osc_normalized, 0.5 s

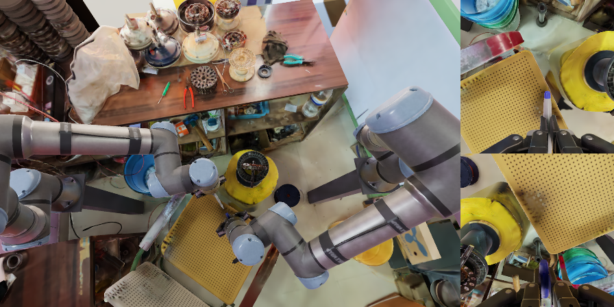R -145 -23 53, 30 16 -94, -49 87 -1, 12. L -30 41 63, 0 1 -100, 48 -88 -1, 7. Camera -178 -29 962, 31 -1 -95, -6 -100 0

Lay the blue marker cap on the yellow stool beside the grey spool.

[0.018, -0.039, -0.131, 0.020, 0.004, -0.073, 0.99, 0.000, 0.000, 0.000, 0.000, 0.000, 0.000, 0.99]
